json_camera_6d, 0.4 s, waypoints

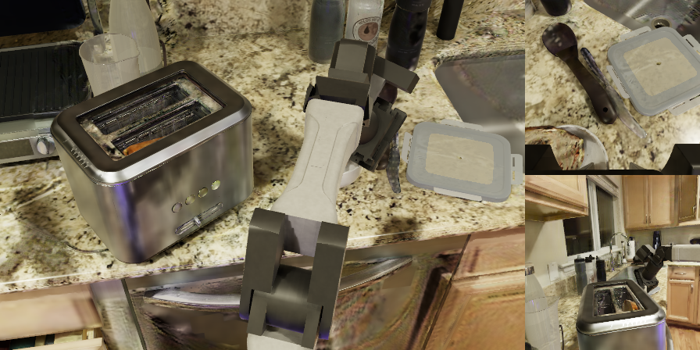R 162 -23 916, 45 13 88, 75 48 -45, 39. Camera 711, 0 -70 -71
{"arm": {"position": [0.162, -0.023, 0.916], "rotation": [0.486, -0.865, -0.122, 0.750, 0.484, -0.450], "gripper": 0.039}}

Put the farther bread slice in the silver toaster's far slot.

{"arm": {"position": [0.162, -0.012, 0.931], "rotation": [0.479, -0.870, -0.121, 0.744, 0.475, -0.470], "gripper": 0.039}}
